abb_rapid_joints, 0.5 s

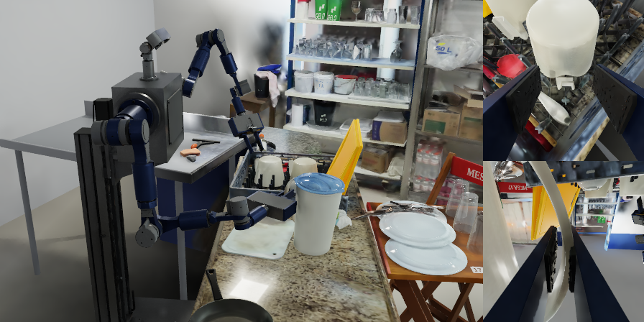R joints -86 85 89 -96 -90 -61 -78, 515 -76 179, 47 88 0, -88 47 1, 9. L joints -73 37 142 -110 146 41 146, 351 494 148, 42 -49 -77, -77 -64 -1, 50. Camera 521 -1774 918, -10 93 -34, 99 11 0
T_ROB_R: MoveAbsJ [-85.8,84.6,89.1,-95.7,-90.1,-61.0,-77.8], vmax, fine, tool0;
T_ROB_R: g_MoveTo 8.5;
T_ROB_L: MoveAbsJ [-73.3,37.3,141.6,-109.8,145.7,40.5,146.1], vmax, fine, tool0;
T_ROB_L: g_MoveTo 50.3;

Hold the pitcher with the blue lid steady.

T_ROB_R: MoveAbsJ [-84.9,81.9,89.6,-93.9,-86.3,-64.3,-79.9], vmax, fine, tool0;
T_ROB_R: g_MoveTo 0.0;
T_ROB_L: g_MoveTo 50.2;
